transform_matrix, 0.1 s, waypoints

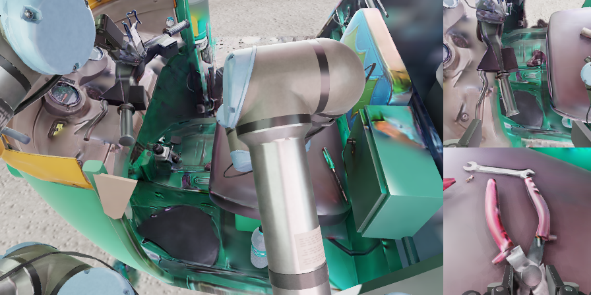R 654 -90 22, 39 -54 -75, -81 -59 0, 36. L 372 300 537, 50 1 -87, 0 -100 -1, 87. Camera -122 1 840, 67 10 -74, 9 -99 -5
right matrix: 0.440 -0.808 0.391 0.654 -0.603 -0.589 -0.538 -0.090 0.666 0.001 -0.746 0.022; gripper: 0.036
left matrix: 0.866 -0.001 0.500 0.372 -0.007 -1.000 0.010 0.300 0.500 -0.012 -0.866 0.537; gripper: 0.087

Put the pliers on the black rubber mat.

right matrix: 0.438 -0.809 0.393 0.641 -0.601 -0.588 -0.541 -0.072 0.668 0.001 -0.744 0.070; gripper: 0.000
